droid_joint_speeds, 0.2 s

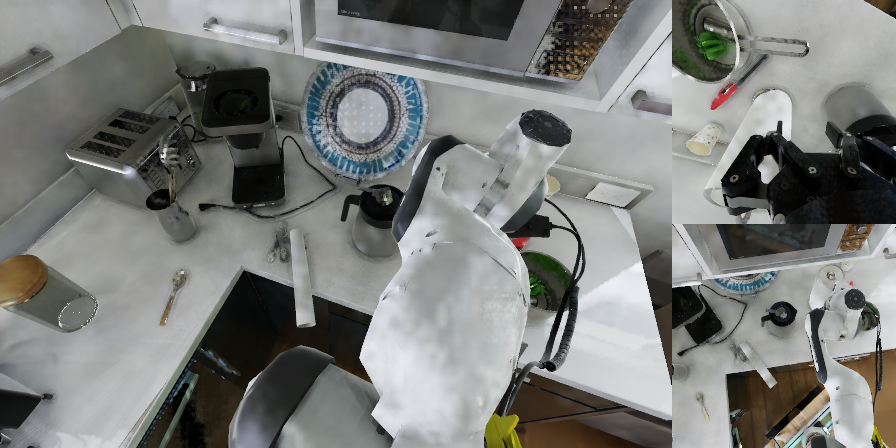R joints -27 3 -18 -109 9 127 -38, 469 -437 224, 25 -12 -96, 22 97 -6, 68. Camera 95 -42 815, 57 -13 -81, -21 -98 0

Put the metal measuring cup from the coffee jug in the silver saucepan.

[0.21, -0.04, 0.21, 0.17, -0.04, -0.25, -0.28, 0.23]
